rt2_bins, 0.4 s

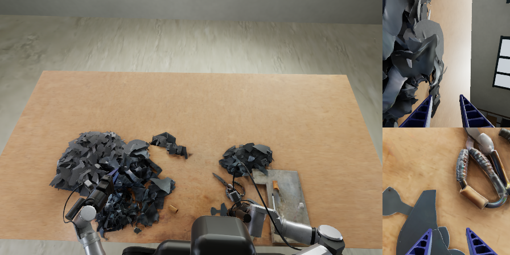R 281 -169 68, 36 21 -91, 44 -90 -3, 40. L 416 466 185, 90 -16 -41, 40 -7 91, 33. Camera 64 44 1333, 49 3 -87, 5 -100 0

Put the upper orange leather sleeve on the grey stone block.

0 123 174 128 130 124 149 143 128 128 128 128 128 128 171
